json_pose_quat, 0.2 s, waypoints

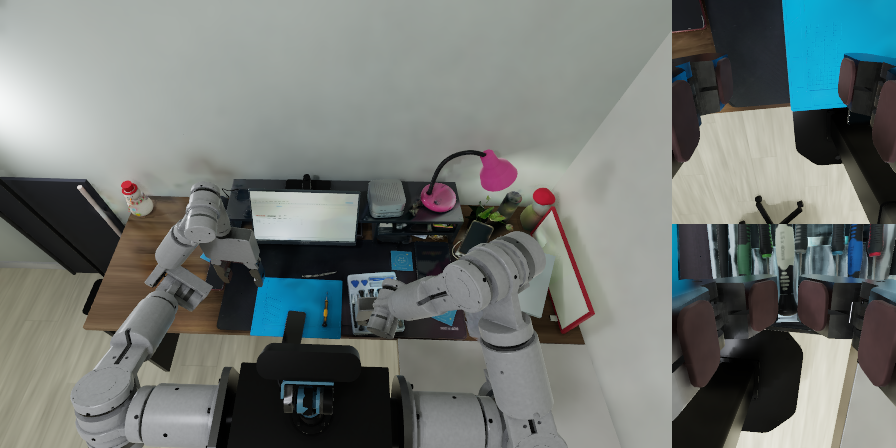R 366 -166 55, 17 2 -99, 6 -100 -1, 19. L 439 270 207, 0 0 -100, -13 -99 0, 98. Camera -104 -39 1334, 57 1 -82, 3 -100 1
{"right": {"position": [0.366, -0.166, 0.055], "rotation": [0.009, -0.996, -0.029, -0.085], "gripper": 0.019}, "left": {"position": [0.439, 0.270, 0.207], "rotation": [0.000, 0.998, -0.066, -0.002], "gripper": 0.098}}

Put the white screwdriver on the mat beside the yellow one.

{"right": {"rotation": [0.010, -0.996, -0.033, -0.084], "gripper": 0.018}, "left": {"position": [0.439, 0.271, 0.207], "rotation": [0.000, 0.998, -0.066, -0.001], "gripper": 0.093}}
